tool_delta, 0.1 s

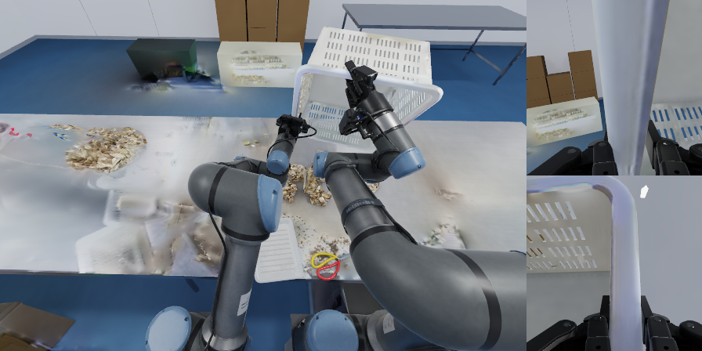R 236 283 627, -35 -35 87, -7 -92 -40, 25. L 147 573 832, 31 -1 95, 95 8 -31, 28. Camera 923, 1 76 65, 100 -1 0

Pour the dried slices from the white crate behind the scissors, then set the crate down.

R499515501498500499475 L510498500500500500473
